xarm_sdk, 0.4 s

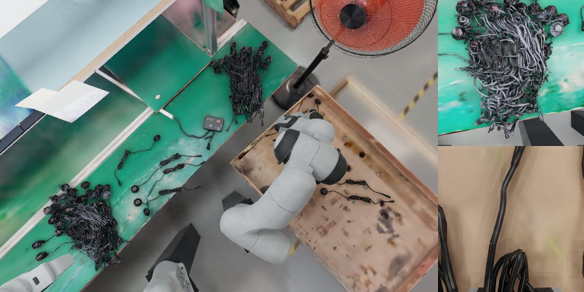R 183 -762 38, -1 0 -100, 98 -18 -1, 25. L 307 397 453, 4 -3 -100, 0 -100 3, 78. Camera 226 -239 1246, 13 -10 -99, -59 -81 0
right.set_servo_cartesian([183.2, -761.8, 37.7, -179.4, -0.1, 79.8])
right.set_gripper_position(271)
left.set_servo_cartesian([307.3, 397.1, 452.9, 178.3, -2.2, 0.3])
left.set_gripper_position(850)

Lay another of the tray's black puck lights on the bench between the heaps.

right.set_servo_cartesian([186.0, -772.1, 92.2, -179.5, 0.0, 79.9])
right.set_gripper_position(187)
left.set_servo_cartesian([307.3, 397.1, 452.8, 178.3, -2.3, 0.3])
